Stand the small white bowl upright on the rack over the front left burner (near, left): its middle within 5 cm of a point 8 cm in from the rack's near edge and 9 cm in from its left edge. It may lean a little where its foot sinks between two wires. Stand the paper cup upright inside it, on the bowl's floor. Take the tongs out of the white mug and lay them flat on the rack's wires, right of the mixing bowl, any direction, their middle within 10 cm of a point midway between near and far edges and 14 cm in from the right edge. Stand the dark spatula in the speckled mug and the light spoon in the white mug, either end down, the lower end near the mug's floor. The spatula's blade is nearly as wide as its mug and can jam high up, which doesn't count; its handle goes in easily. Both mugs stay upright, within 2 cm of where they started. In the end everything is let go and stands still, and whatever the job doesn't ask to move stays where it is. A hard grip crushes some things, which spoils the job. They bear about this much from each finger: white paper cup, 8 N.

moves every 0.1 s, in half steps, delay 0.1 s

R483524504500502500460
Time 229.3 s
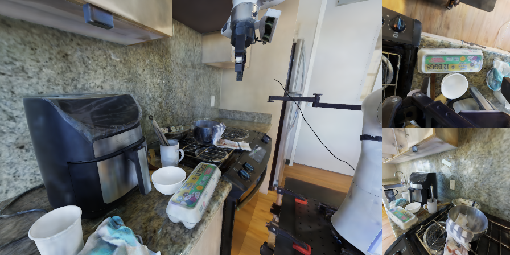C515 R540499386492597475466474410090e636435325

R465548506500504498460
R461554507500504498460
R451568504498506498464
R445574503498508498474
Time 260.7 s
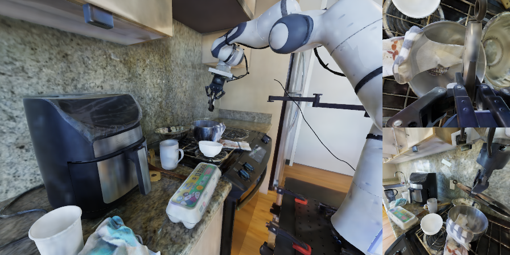C515 R531531489467593483408473529014e588463386

R555548581526480485490
R544540568522484487490
R546544568522484485490
R548548570524482485490
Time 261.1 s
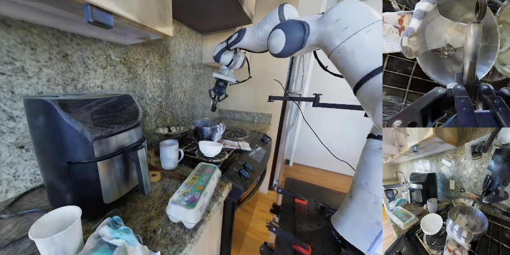C515 R537536497470595489407473523014e588465388

R553554577526480483490
R543546562522482485490
R545554560522482485490
R545558562522480485490
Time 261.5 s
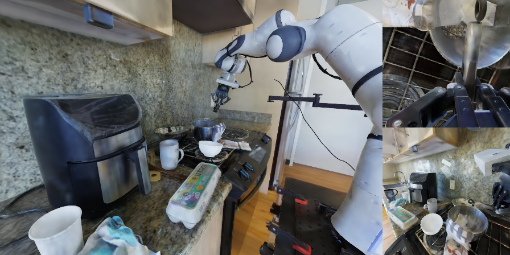C515 R544542506474596498405474515014e588468390

R551566565524478483490
R542554551520482484490
R540562549520482484490
R540566549522480483490
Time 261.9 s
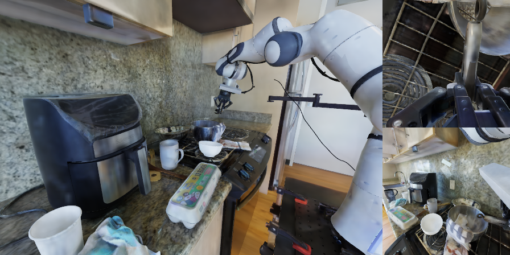C515 R549549513477597505403476508014e588470392

R542576551524478481490
R535564541520480482490
R535568541518480482490
R537570543520480482490
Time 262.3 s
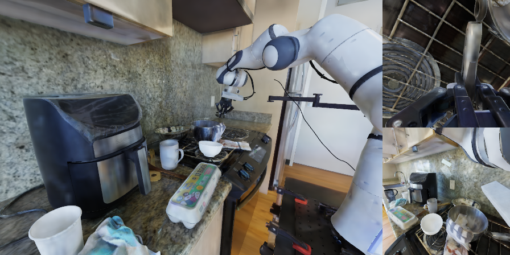C515 R555560519480597514402480500014e588474394

R541576547522478483490
R532562538518480484490
R528570536516482486490
R520572535516482486490
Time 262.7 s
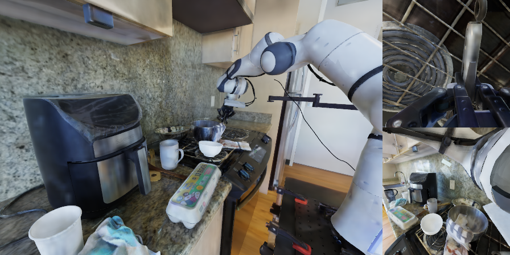C515 R560568524484597520401485493014e587477396

R518576534516482488490
R511560526513484490490
R508556521509486491490
R502546518509486493490
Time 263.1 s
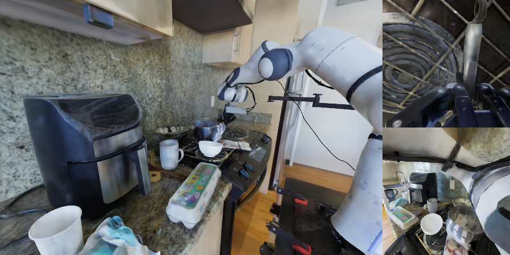C515 R563578527487596525401489489014e587481398

R498542516507488495490
R496534516507488495490
R496532514505490495490
R494528513504490497490
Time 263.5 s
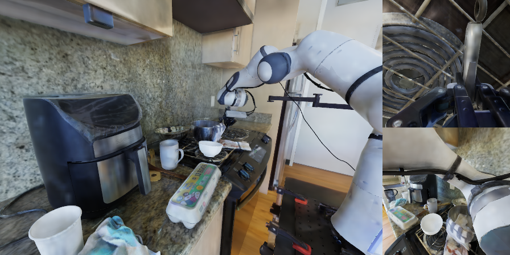C515 R564584528488596526401491487014e587484399

R492526513504490497490
R492520513504490497490
R492520513504490497490
R490522513504490497490
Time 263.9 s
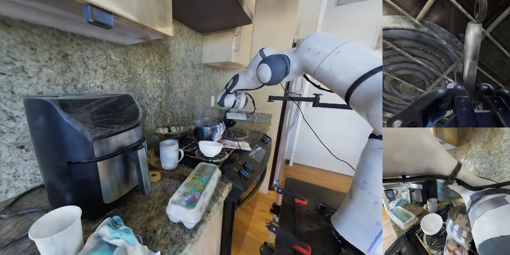C515 R565587528488596526401491487014e587485400

R490520513504490497490
R490520513504490497490
R490516515504490498490
R490512515504490498490
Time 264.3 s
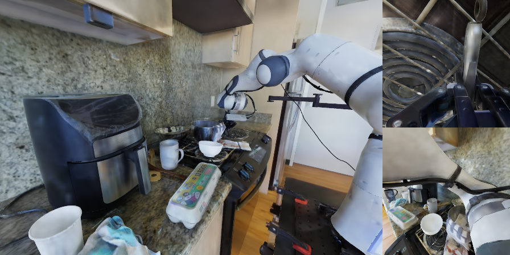C515 R565589528488596527401492487014e587486400

R490508515504492498517
R490506515504492498517
R490504515504492498516
R491506511502492498507
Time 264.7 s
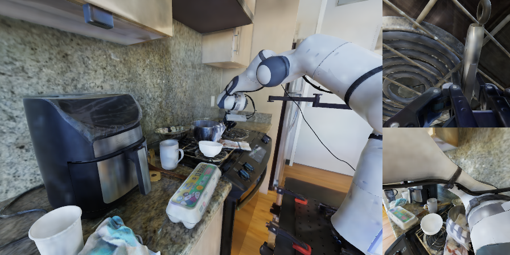C515 R565589529488595527401492486027e587487400

R495508509502494498500
R497508506
R500506504
hold
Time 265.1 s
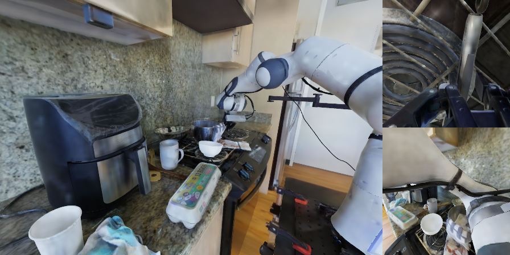C515 R564590530488595528402493483030e586488401

hold
hold
R500496496
R500498496
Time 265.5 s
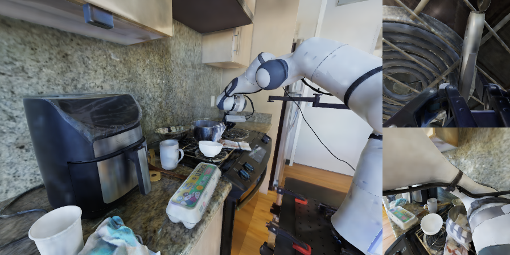C515 R564590530488595528402493482030e587489401

R500498496
R500498496
R500498496
R500498496
R500498496
R500498496
R500498496
R500498496
R500498496
R500498496
R500498496
R500498496
R500500496
R500500496
R500500496
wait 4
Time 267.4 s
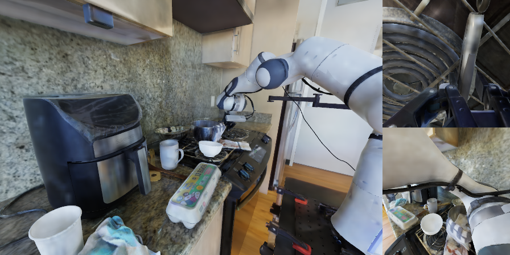C515 R564590530488595528402492483030e587488401

hold
R501468488
R505434476
R494398453498494500500
R484374432496488498500
R475364410495484495500
